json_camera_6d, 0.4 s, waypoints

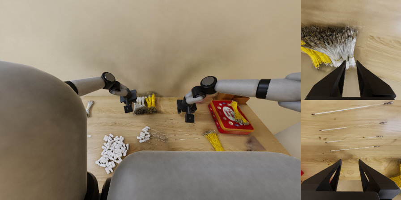R 203 80 639, 0 61 79, -100 -4 3, 47. L -112 16 683, 23 46 86, -96 23 13, 28. Base. Camera 543, 0 -70 -72
{"right": {"position": [0.203, 0.080, 0.639], "rotation": [-0.055, 0.790, -0.611, -0.998, -0.044, 0.033], "gripper": 0.047}, "left": {"position": [-0.112, 0.016, 0.683], "rotation": [0.139, 0.856, -0.498, -0.963, 0.234, 0.133], "gripper": 0.028}, "base": [0.000, 0.000, 0.000]}

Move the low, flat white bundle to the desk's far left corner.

{"right": {"position": [0.187, 0.083, 0.651], "rotation": [-0.054, 0.790, -0.610, -0.999, -0.042, 0.033], "gripper": 0.048}, "left": {"position": [-0.113, 0.019, 0.696], "rotation": [0.122, 0.869, -0.480, -0.969, 0.209, 0.132], "gripper": 0.027}, "base": [0.000, 0.000, 0.001]}
